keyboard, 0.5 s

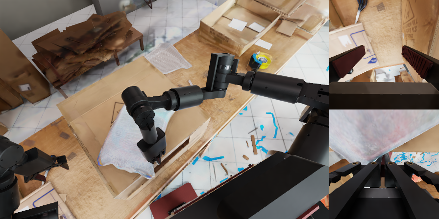R -27 771 196, 8 99 -8, 75 0 66, 0. L -460 791 150, 0 100 -1, 87 1 50, 86. Camera 1110, 0 86 51, 100 0 0

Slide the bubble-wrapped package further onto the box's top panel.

R> a26 w8 i2 e1 j1
